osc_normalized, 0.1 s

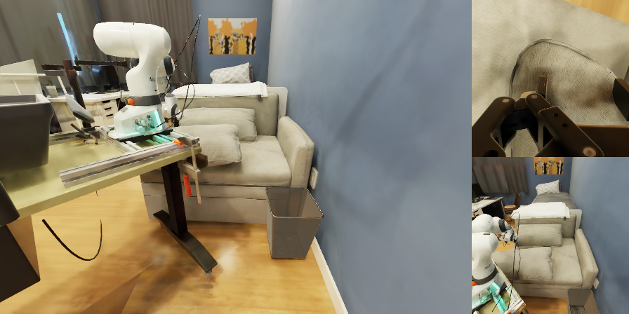R 486 630 560, 30 38 -88, 54 69 48, 67. Camera -335 -829 991, 67 63 -40, 68 -73 0

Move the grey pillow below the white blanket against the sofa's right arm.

[0.000, 0.000, 0.000, 0.000, 0.000, 0.000, -0.47]
